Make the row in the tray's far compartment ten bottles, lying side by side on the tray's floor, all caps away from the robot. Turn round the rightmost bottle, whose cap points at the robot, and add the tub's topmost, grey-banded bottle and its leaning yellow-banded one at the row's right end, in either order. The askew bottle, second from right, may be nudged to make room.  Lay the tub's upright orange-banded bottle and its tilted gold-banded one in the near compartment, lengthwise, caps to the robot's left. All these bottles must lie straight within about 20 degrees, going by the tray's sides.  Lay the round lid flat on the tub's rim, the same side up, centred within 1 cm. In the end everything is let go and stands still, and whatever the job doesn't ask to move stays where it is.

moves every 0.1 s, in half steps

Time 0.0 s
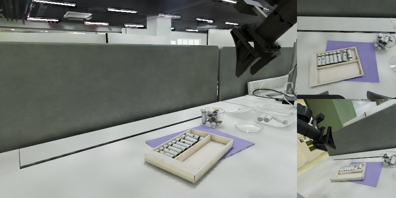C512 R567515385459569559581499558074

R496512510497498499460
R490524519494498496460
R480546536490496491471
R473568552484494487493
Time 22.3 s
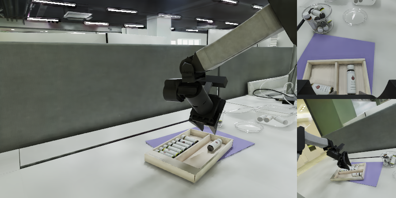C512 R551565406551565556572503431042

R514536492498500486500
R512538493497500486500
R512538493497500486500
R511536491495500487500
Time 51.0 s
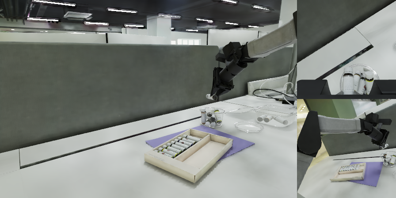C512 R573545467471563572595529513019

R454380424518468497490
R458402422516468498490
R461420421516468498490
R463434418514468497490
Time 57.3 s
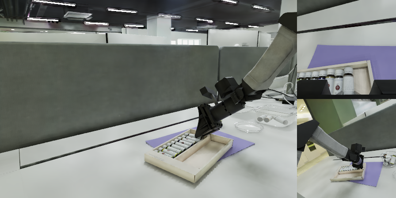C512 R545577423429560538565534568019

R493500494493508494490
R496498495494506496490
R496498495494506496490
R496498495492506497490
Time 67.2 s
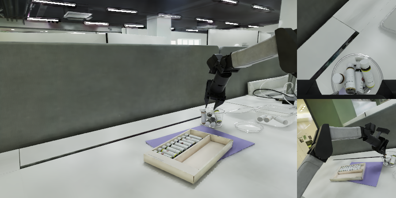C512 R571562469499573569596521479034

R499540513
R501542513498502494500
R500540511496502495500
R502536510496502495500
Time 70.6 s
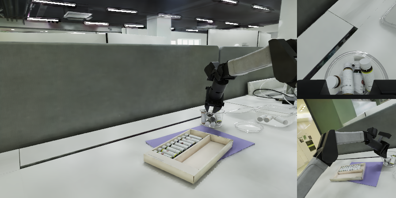C512 R572570471502574567596517478020

R500492500500500500488
R500492500500500500489
R499492503501500502493
R499492503501500502493
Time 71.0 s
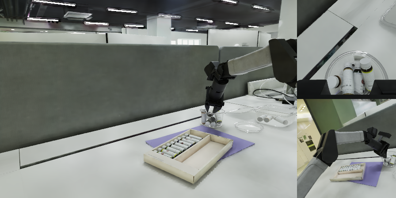C512 R572569470502575566596517478019

R499472507505500502493
R498452512510500503490
R500418515516500507490
R502384521523500508490
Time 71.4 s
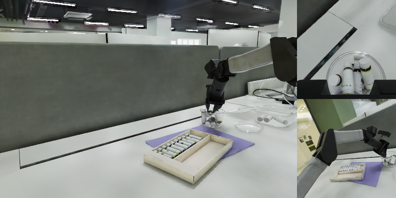C512 R572565470502574567596517478019

R501352523530500510490
R497340520532500511490
R490372497526486507490
R483412474520470503490
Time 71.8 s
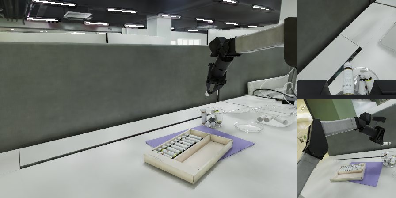C512 R571540471498564577595524483019

R474458457513456499490
R464482454509448496490
R458488459512442497490
R455484458512440497490
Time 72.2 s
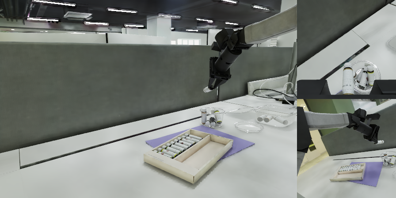C512 R569536461482564574597523504019

R456474455514438498490
R455466453517438500490
R455466452519438499490
R456470449516438498490
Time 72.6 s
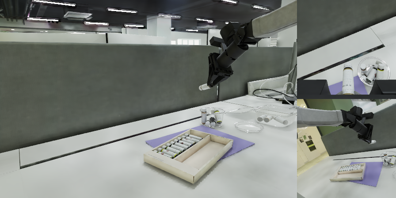C512 R564530451464563569593521530019

R456480449516438498490
R456490444514436497490
R456502438511436496490
R454506434509436496490
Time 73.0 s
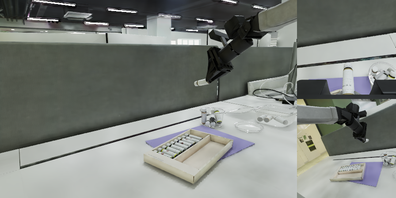C512 R560526444447559560582517555019

R456514427507436495490
R456520423504436494490
R459526420504436494490
R461530419504436494490
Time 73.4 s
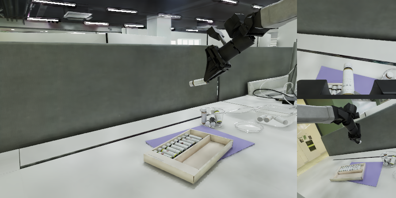C512 R555525434434559546564513576019

R463536418504436494490
R463538418504436494490
R464542417502436495490
R466544415502438495490
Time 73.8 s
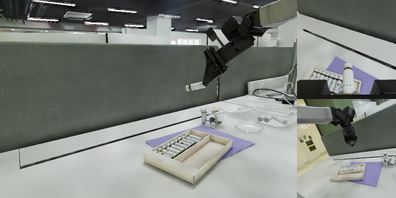C512 R550527424425561527540509591019

R466548415502438495490
R466552417503438497490
R468556416503438497490
R469560418500438496490
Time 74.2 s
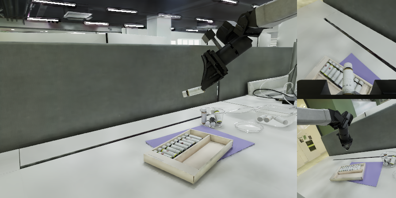C512 R545530413422563508514504599019

R471566417500438494490
R471570419498438494490
R469572424498438494490
R467576429498440494490
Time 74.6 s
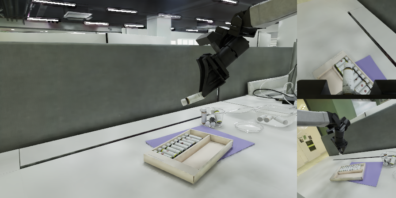C512 R542533401425566488485501599019

R469580433498440494490
R470582432496442495490
R474588441496442495490
R479594448496444495490
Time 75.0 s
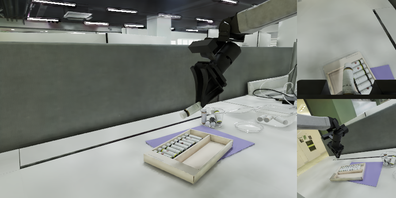C512 R538539392434569470458500591019

R485600463496448495490
R491602471496454495490
R494592481496462495490
R497584488496468495490
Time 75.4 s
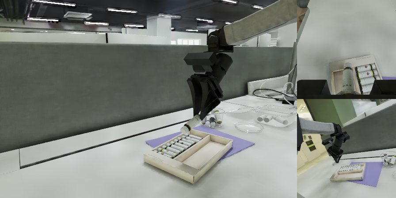C512 R536548388442569457440500580019

R500578494498474494490
R500574496498478494490
R503574497498482494490
R503572497497484493490
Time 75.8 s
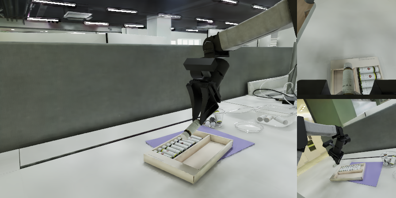C512 R536551387446570453433499574019

R503572497497486493490
R501572497497486493490
R503572497494486491490
R503568497494488491490
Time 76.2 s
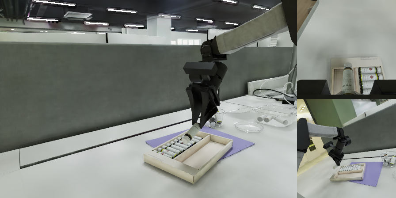C512 R536554387449570451430498571019

R503562497494492491490
R504556494494494491490
R502554495495494493490
R503554497495496493490
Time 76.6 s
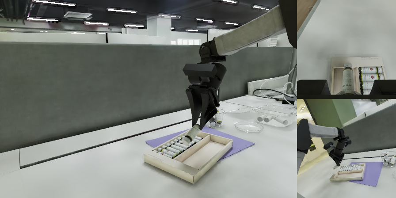C512 R536555387450571450428498570019

R503554497493496494490
R503550497493496494490
R503538497496498495490
R500518500
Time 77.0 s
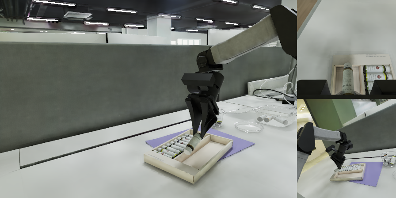C512 R537562387453570447427503568019

hold
R497498503
R499496503
hold
hold
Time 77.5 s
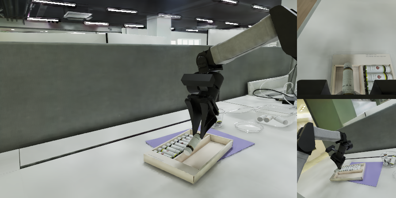C512 R536562387453571447427503568019

hold
hold
R500496500
R500494500
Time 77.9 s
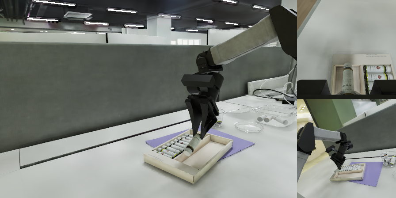C512 R537562386453571447427503568019

R500494500
R500494500
R501494502
R499492503
R499492503
R499492503
R499494503
R499494503
R503506507503500501509
R509520511
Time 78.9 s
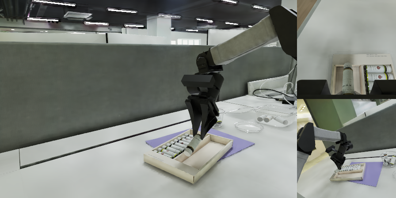C512 R537563386453571447427503568020

R512540514501502502500
R517558515500502500509
R516552513
R511556511
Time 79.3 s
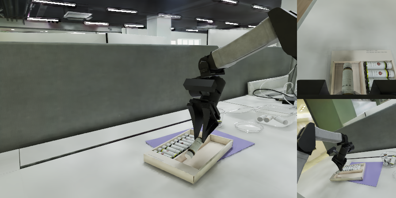C512 R538566388452571448428501569021

R507562506
R507562501
R512564502494500496500
R514566503494500496500
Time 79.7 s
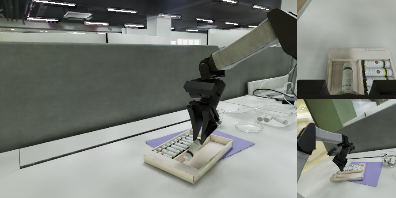C512 R537568389450571450428498569021

R518570501491500495500
R519572499491500493500
R518564497491500493500
R517560495491498493500
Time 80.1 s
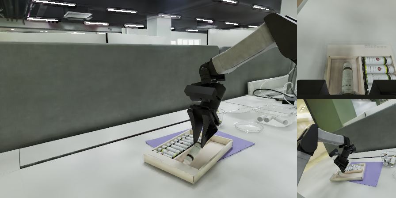C512 R538571390450571450428498569021

R518560497491498495500
R521564498491500493500
R519560499491500493500
R516554496493500494500
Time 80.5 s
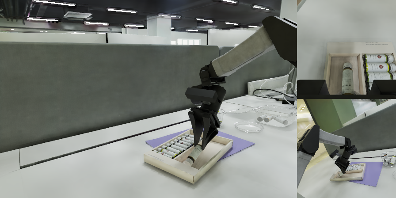C512 R539574391450571450428498569021

R513548495493500494500
R513546495493500494500
R512544493493500494500
R512544493493500494500
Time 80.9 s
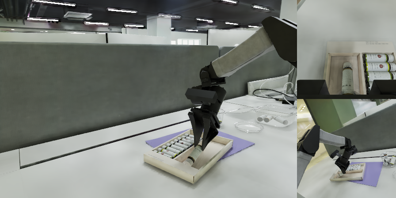C512 R539574391450571450428498569021

R512542493493500494500
R512536493493500494500
R509520494496498495500
R504504499
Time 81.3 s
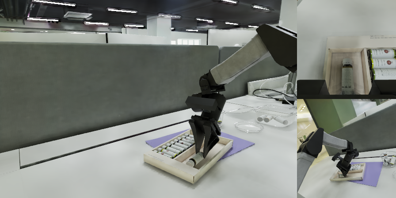C512 R540580390452570448428502569021

R502494499
R502494499
R502494499
R502494499
R502494499
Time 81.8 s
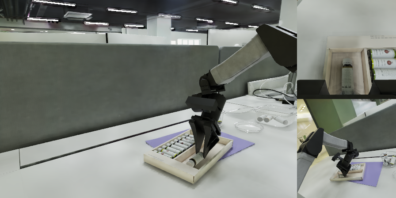C512 R540580390452570448427501569021

R502494499
R502494499
R502494499
R502494499
R500494500
R500494500
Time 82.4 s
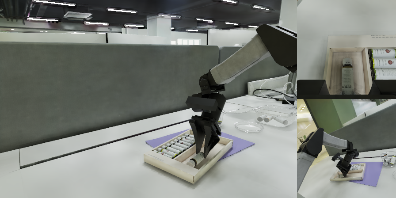C512 R541580390453571447427502568021

R498494501
R497494503
R497494503
R494496502
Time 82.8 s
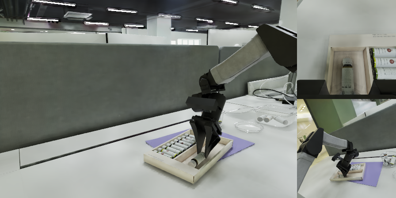C512 R541580390454571447427503568021

R493494503
R493494503
R493496503
R494496502
R494496502
R494496502500502504517
R494496500500502504517
R494496500500502504510
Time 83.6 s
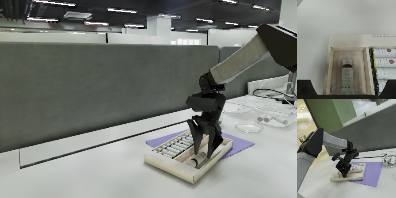C512 R541580390454571447427503568039

R494496500
R494498502
R496498501
hold
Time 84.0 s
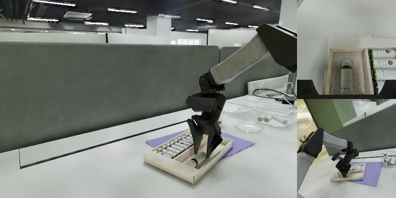C512 R541580390453570447427502569038

R495480509506500504500
R493460514510500504500
R489424522517502510500
R486394529526502516500
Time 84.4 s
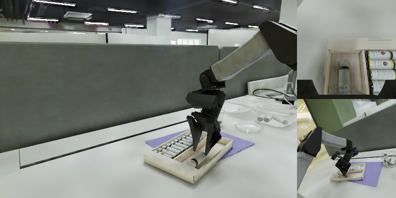C512 R539575392450571450427498569038

R495402541526516516495
R511428547520532513495
R525470550512544508495
R531498556507550506500
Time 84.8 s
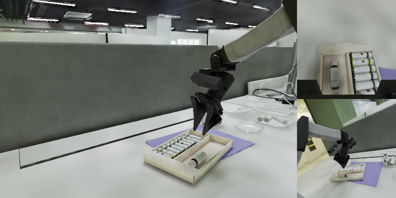C512 R540563398439572466438485577029

R527504562507552508500
R523496566510554509500
R520484570513554510500
R519478574515554511500
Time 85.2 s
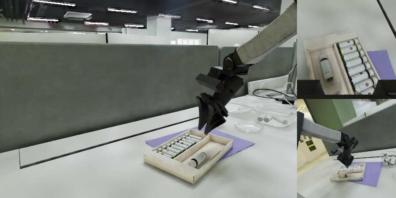C512 R545564405430570484461482590029

R523480577515556509500
R529486577514556507500
R533490577515558505500
R535490576514560503500
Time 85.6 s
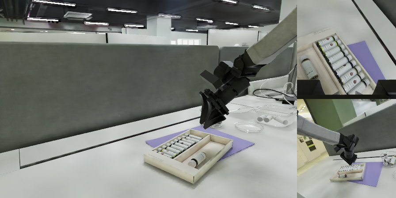C512 R547562413425566505485477596029

R537488576514562503500
R539484579515562505500
R540484579515562505500
R545484579515564505500
